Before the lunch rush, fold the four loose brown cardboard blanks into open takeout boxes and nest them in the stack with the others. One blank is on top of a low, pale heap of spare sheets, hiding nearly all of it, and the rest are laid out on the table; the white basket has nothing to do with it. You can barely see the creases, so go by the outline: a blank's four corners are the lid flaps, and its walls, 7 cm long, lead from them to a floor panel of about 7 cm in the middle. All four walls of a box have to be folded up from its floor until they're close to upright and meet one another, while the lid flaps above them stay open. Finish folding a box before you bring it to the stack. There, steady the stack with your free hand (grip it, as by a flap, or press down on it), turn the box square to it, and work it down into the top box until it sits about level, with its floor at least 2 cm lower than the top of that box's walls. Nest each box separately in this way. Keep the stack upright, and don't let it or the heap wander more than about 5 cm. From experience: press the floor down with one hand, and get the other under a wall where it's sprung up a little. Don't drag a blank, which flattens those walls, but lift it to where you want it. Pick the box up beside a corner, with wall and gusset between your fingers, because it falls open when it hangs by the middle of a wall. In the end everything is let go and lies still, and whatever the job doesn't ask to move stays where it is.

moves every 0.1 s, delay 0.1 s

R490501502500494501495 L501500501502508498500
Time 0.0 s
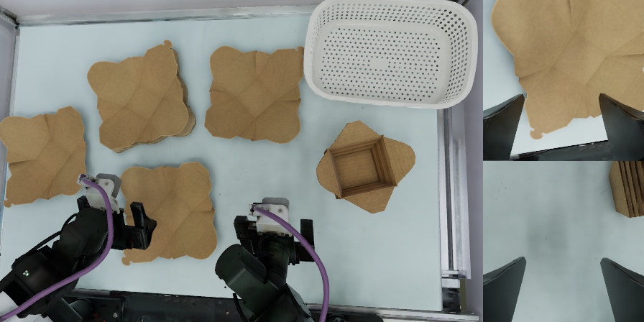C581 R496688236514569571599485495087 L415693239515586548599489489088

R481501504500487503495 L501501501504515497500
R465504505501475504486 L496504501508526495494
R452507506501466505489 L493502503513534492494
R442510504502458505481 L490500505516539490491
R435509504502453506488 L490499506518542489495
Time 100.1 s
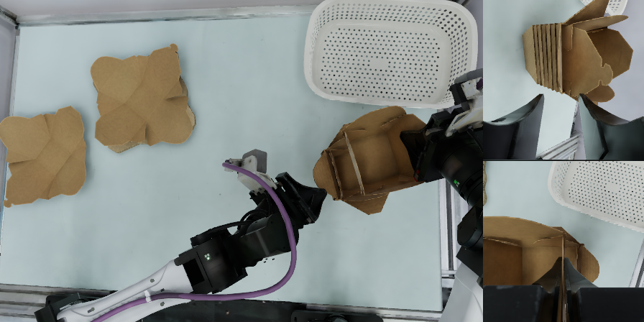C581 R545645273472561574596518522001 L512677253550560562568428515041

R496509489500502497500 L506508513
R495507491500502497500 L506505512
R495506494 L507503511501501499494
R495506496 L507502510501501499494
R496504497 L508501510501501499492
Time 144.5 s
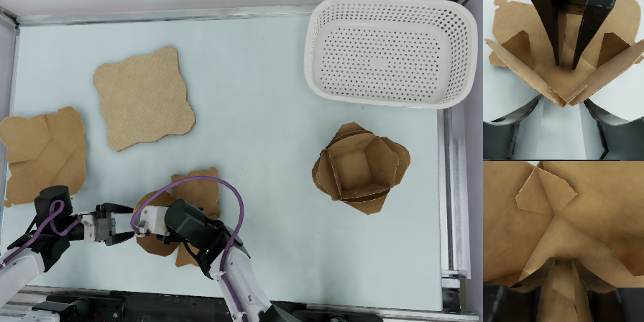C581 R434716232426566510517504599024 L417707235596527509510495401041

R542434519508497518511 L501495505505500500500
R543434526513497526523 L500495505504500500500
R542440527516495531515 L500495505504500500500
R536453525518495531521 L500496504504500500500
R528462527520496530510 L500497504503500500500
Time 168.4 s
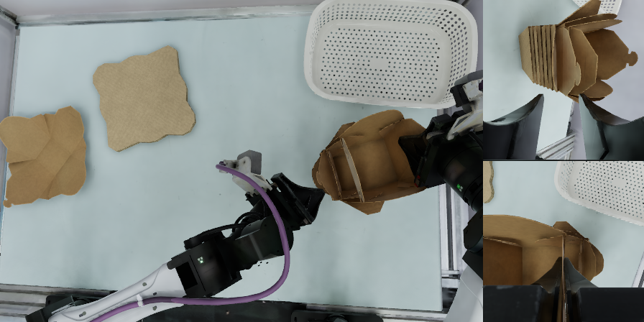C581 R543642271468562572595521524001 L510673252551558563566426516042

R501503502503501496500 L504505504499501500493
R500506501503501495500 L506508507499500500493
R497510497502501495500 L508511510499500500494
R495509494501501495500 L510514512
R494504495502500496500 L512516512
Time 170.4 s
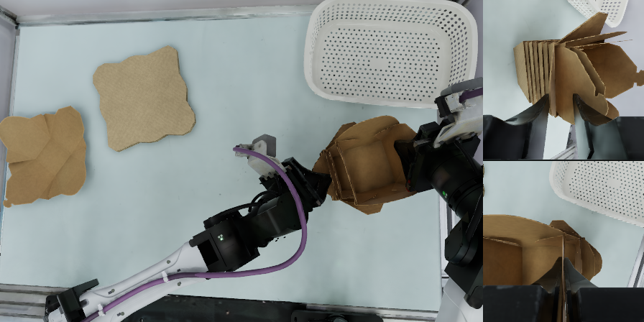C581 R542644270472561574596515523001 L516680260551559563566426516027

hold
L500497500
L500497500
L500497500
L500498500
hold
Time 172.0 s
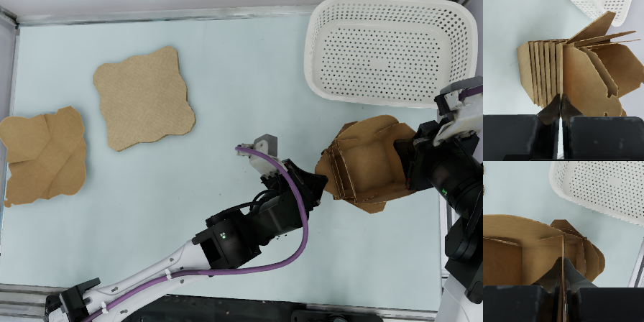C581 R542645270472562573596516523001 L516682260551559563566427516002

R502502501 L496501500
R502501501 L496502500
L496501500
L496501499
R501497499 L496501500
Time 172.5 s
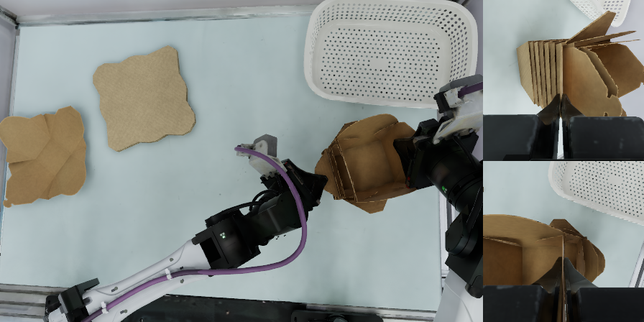C581 R543647271472563572596516523001 L516682260551558563565426516002

R500496499 L497501500
R500496500 L497501500
R500497500 L497501500
L497500500
L497500500
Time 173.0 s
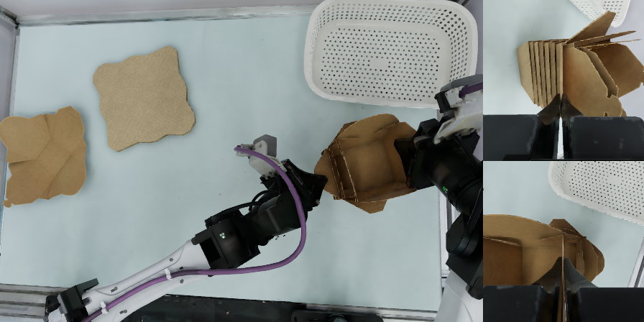C581 R543646271472563573596516523001 L516682260551558563565426516002

L497500500
L497500500
L497501500
L497500499
L498500500
hold
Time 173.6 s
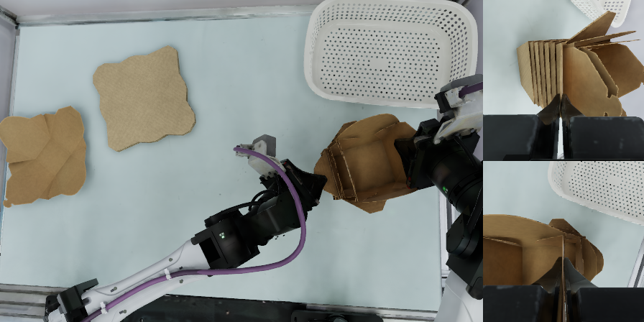C581 R543646271472563573596516523001 L516682260551559563565426516002

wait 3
R501502501501500498500
R502505502501500496500
R502511504501499492500
R501518505502498490500
R499524504502498488500
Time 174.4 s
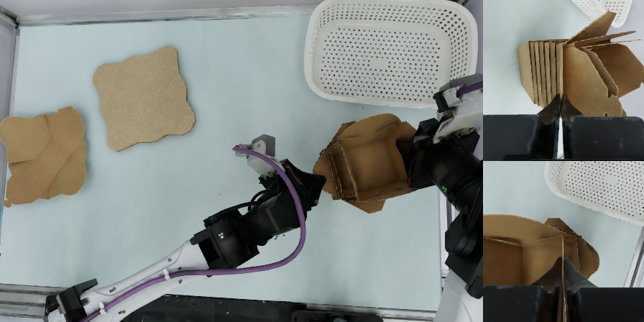C581 R544647271474564572596513523001 L515682260551559563566426517002

R498525504503498487500
R499522503504498488500
R500520503504498489500
R502519502504499491500
R502518502503500493500
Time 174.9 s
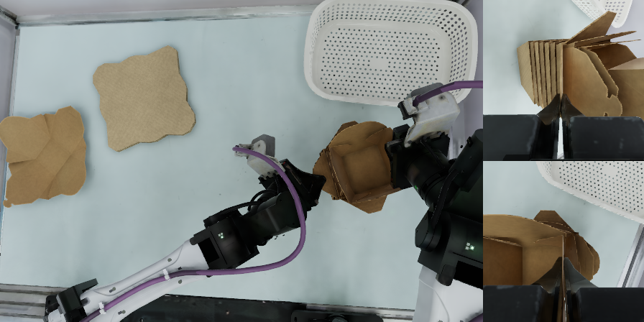C581 R542658271479568570596502526001 L515682260550559563566427517002

R501515502503500495500
R500512503504500497500
R500510503504500498500
R499510502503500498500
R497508502503500499500
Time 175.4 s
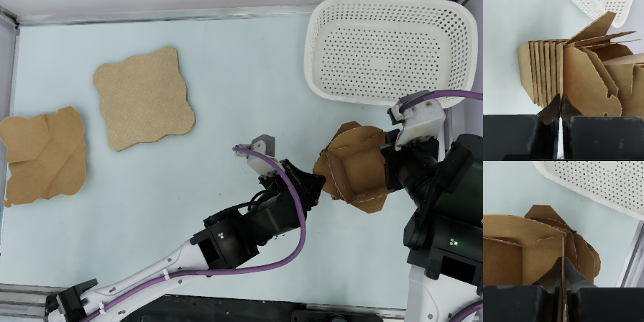C581 R542665270482569570596498526001 L515682260550559563566427517002

R495508501
R493507500
R493508500
R493511500501500502500
R494515500500500504500
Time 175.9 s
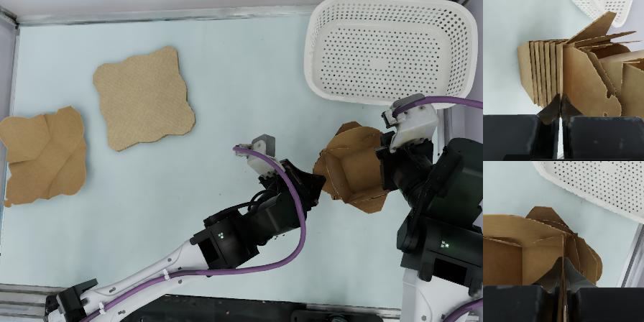C581 R541665271482567572596496527001 L515682260551559563566427516002

R496519500500500507500
R497521500499499509500
R499523499499499512500
R502525499498499515500
R504527499497500515500
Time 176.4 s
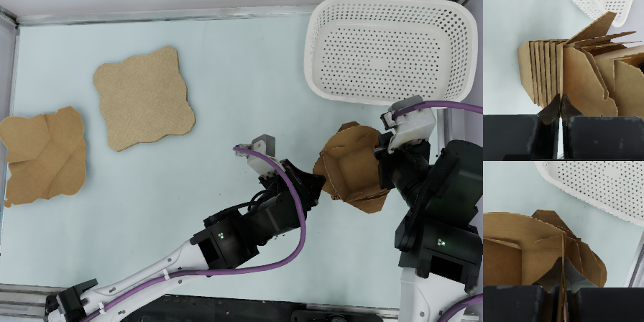C581 R541668272478564574596501529001 L515682260550559563566427516002

R505529499496501515500
R502527497496501512500
R501524496496501511500
R500519495496500508500
R500516495496500506500
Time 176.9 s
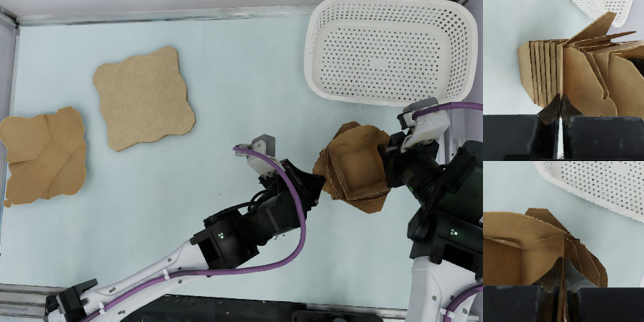C581 R543673272472562574595510528001 L515682260550559563566427516002

R499515495496501505500
R499514495496501504500
R499514495497501504500
R499514495497501504500
R499513495497501504500
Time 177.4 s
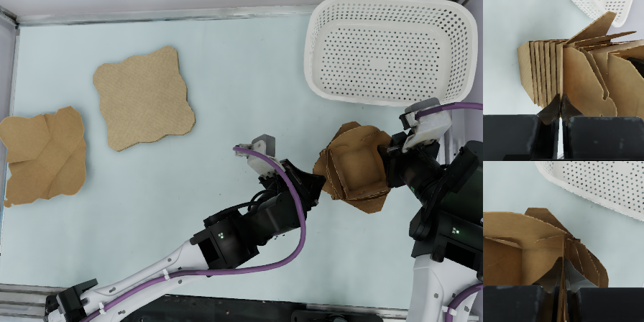C581 R543674272471561573595512528001 L515682260550559563566427516002

R499511495496500503500
R498509496496500502500
R498507496497500501500
R498505496
R499504496
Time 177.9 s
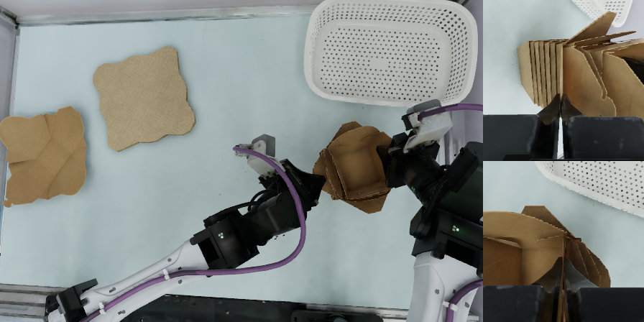C581 R543676272470561573595515527001 L515682260550559563566427516002

R499503496
R499503497
R499502497
R499502497
R499502497
R500501498
R500501498
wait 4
R500500498499500500514
R500500498499500500511
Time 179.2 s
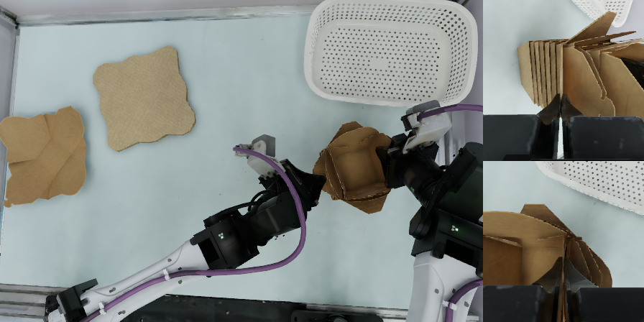C581 R543677272470562573595516527001 L515682260550559563566427516002

R500497499500500500509
R503487508504500499500
R504481512507500499500
R504478514507500499500
R504476515508500499500 L500500500500500500525
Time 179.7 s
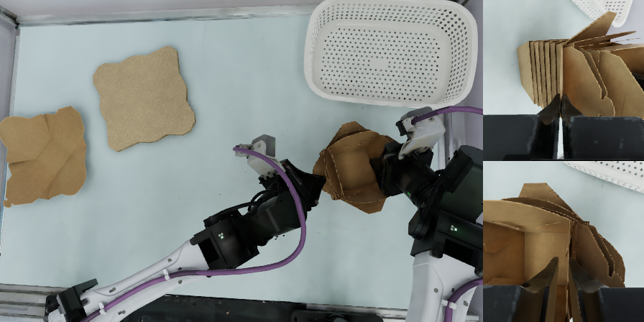C581 R542680267469567567595519525012 L515682260550559563566427516002

R504475516509500499500 L500500500500500500525
R505476517509500499500 L500499499500500499522
R505476519510500498500 L501495496
R506476520511500498500 L499490492
R506477519511500498500 L497487489
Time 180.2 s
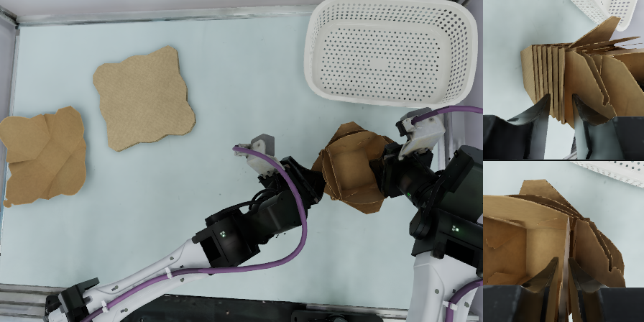C581 R542680266468568566595520525012 L515683261548560564567428517026

R506477520511500498500 L494483484
R505478519510500498500 L491475480500502497500
R504481515508500499500 L486464474501502496505
R503487509505499500500 L481460468501502497505
R501487502 L470465465500503502506
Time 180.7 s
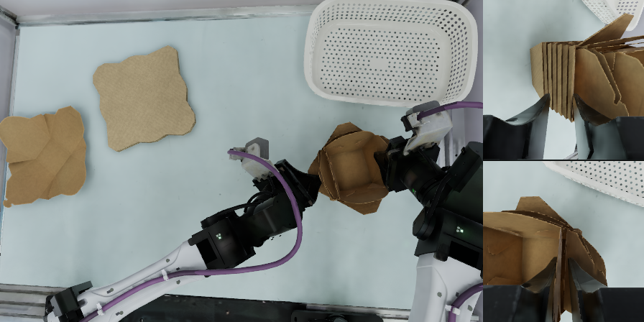C581 R543675270470565570595516526012 L511685259547562563568429519029

R501484497500499502500 L461472465498504507500
R502476494498499503509 L442486476494505518500
R502471492497499503509 L427497489492505526500
R503464492499498504512 L414505500490506533505
R502462491501498505506 L403509509488506537505
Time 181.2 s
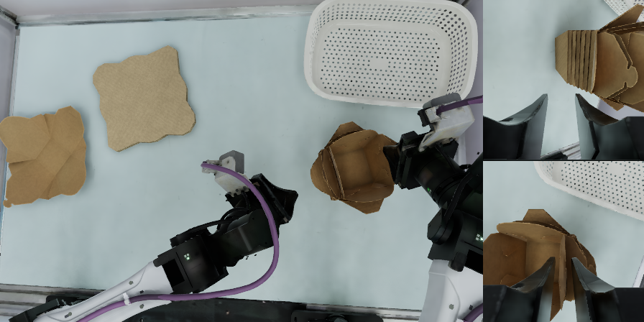C581 R547662271472561574596513526021 L492681253534573560580444521033

R502460490504499506507 L398506511486507540506
R503459490506499507500 L398501509485508540500
R502466490506499506500 L397504507484509542505
R501471491506499505500 L394515508482509545500
R496484492503499504500 L390524510481508549500
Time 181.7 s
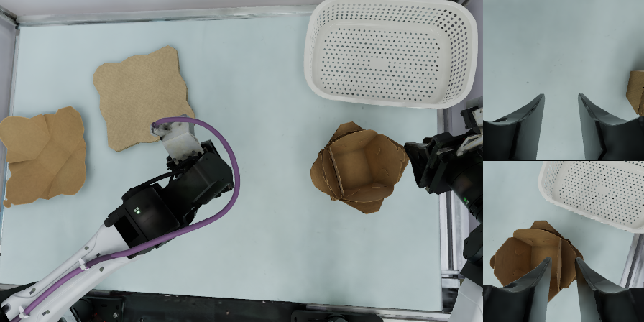C581 R551646270471553580596513525028 L457682266499586550595486526041

R493491493501499504500 L389525511480508550500
R492494493501498503500 L390519513481508549505
R492494494501499503500 L392512514482508548505
R493495494 L393508517483507548506
R494495494 L394506519483507548500
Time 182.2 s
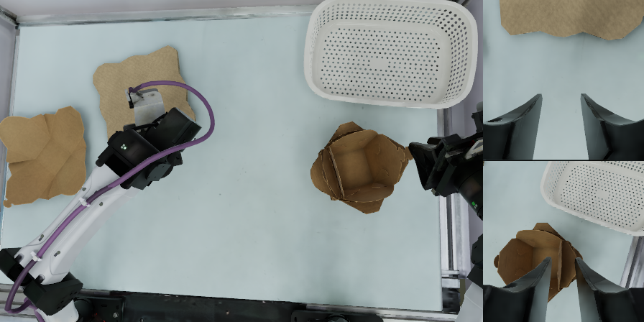C581 R551645270470552580595515526028 L422692276457583536590537523046

R494496495 L402509519484506544500
R496500496 L410511518485505540500
R498504498 L431516509487505530500
R500506499 L449522502489504522500
R500507500 L471520497491504514500
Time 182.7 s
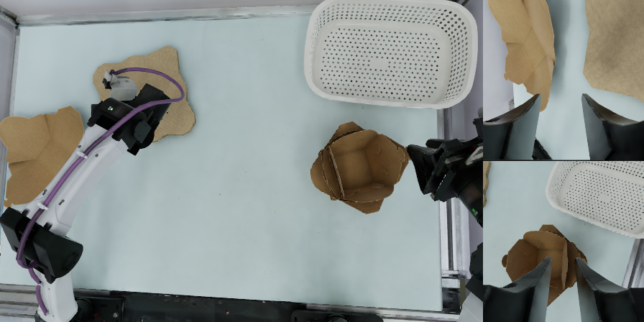C581 R549642269469550581595515527028 L386701285424560524564576514048

R501507500 L486515495494504509500
R501506500 L495508495495504506500
R501504501 L497503494496503504500
R501502501 L498499494496503504500
L498499494496503504500
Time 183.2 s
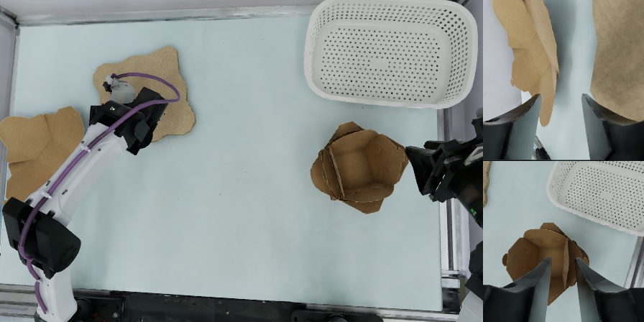C581 R549643268469551580595516527028 L383705285421556525560579511048

L497498493495502504500
L498498492495502503500
L498498493496502503500
L499498493496502502500
L500496496497501501500
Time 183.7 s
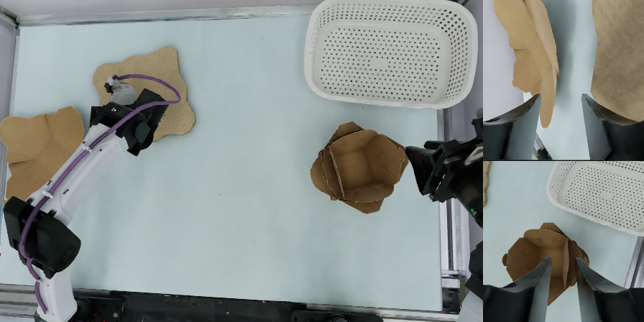C581 R549643268469551580595516527028 L383706285420555524559581509048

L502494499
L501494500
L501495501
L502495503
L502496503
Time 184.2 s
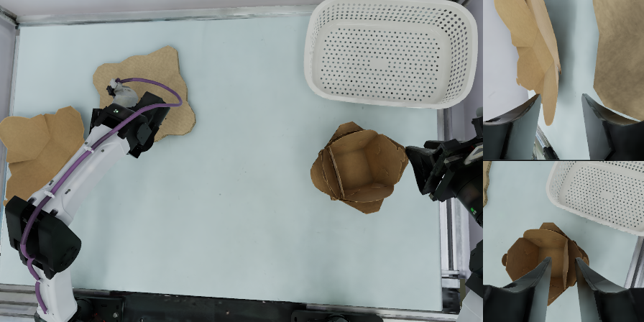C581 R549644268469551580595517526028 L382706283420555523557582505048

L502496503
L501498502
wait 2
L499501501502500499500
L498503502
L493507501
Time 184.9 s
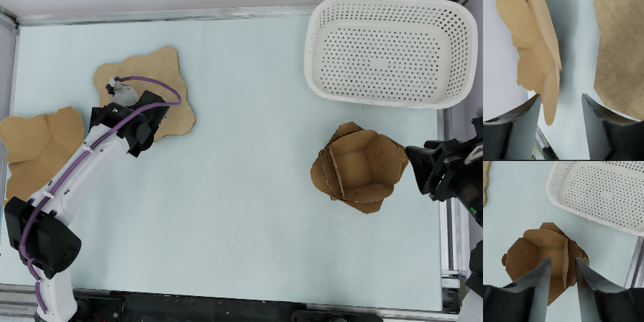C581 R549644268469551580595517526028 L383705284420555524558581506048

L487511500502501499500
L480513497
L475513498
L472511501504499499500
L472510502504499499500
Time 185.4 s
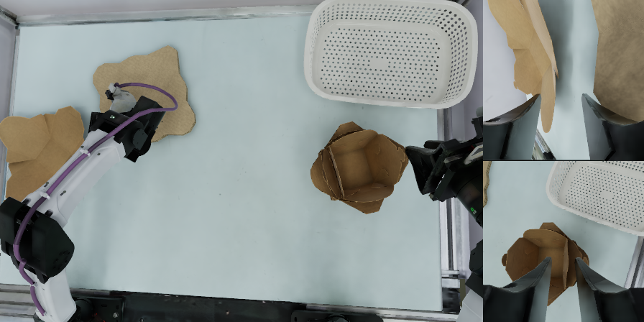C581 R549644268469551580595517526028 L377709282420556524558581504048

L473510502504500500494
L474510501503500500494
L477509500503500500489
L478509501503500500493
L482508501503500501487
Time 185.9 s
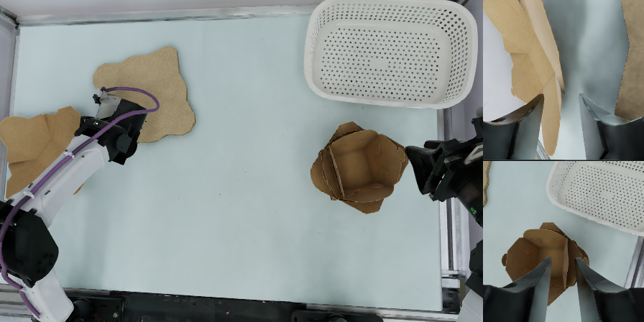C581 R549644268469551580595517526028 L370713281421556523558581505039

L485508500503500501492
L488507500503500501492
L490506499
L491503500502499500472
L492501500503499500473
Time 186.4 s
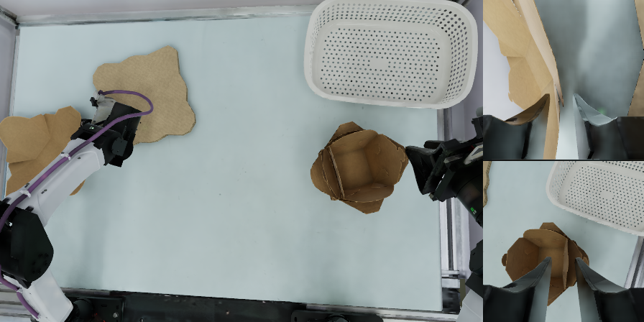C581 R549644268469551580595517526028 L366716280420556524558581504023

R498498499499499500500 L493500500502499500483
R495497499 L497507499502498497500
R484488500498495500500 L498506497501498497500
R474477502497492500500 L498504496500498497500
R458463506499487499500 L499493495
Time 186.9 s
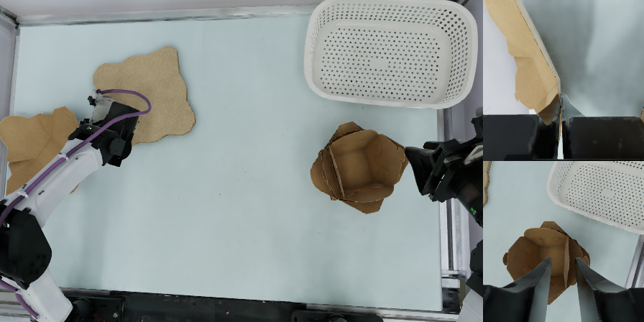C581 R548642269467552579595517528028 L365714281419553525556583504001

R446456507499483498500 L500484494499498498500
R438460503499481497500 L503468495
R435464500498481497500 L506455498
R429475496498479497500 L518450501502502497500
R425481494499478497500 L527451501503506496500
